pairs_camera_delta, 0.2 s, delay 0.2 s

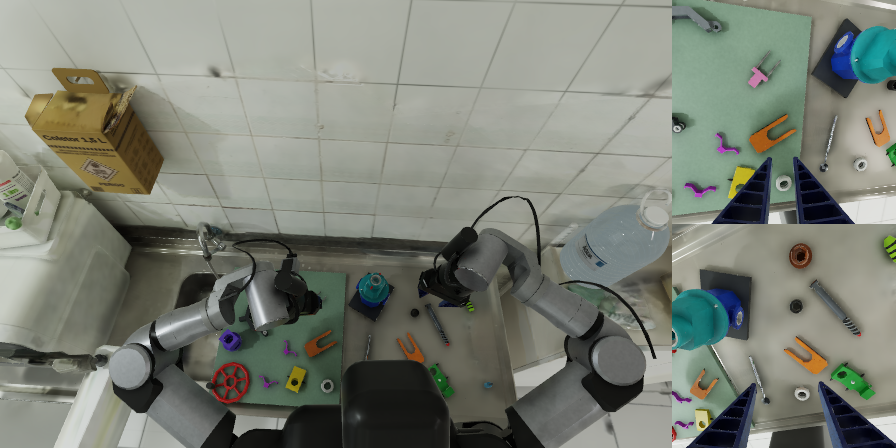R 253 200 966, -13 41 90, 91 41 -5, 54. L -75 222 953, 22 27 94, 97 -13 -19, 20. Camera 1170, -1 -48 -88

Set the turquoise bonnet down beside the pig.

R: position x=-32 y=-24 z=+15 rotation rx=-6.2 ry=+1.6 rz=+16.0 grip=+1 | L: position x=+0 y=+0 z=+0 rotation rx=+0.0 ry=+0.0 rz=+0.1 grip=-1
